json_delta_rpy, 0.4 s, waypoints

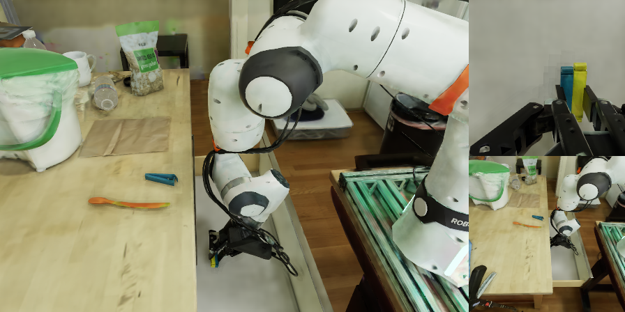R 429 -237 -382, 53 5 -85, 85 -1 53, 24. Camera 422 370 459, -7 -80 -60, -100 9 0

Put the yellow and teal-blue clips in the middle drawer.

{"arm": {"position": {"x": -10.1, "y": -5.3, "z": -14.9}, "rotation": {"roll": -1.5, "pitch": 0.0, "yaw": -0.2}, "grip": 0.00}}
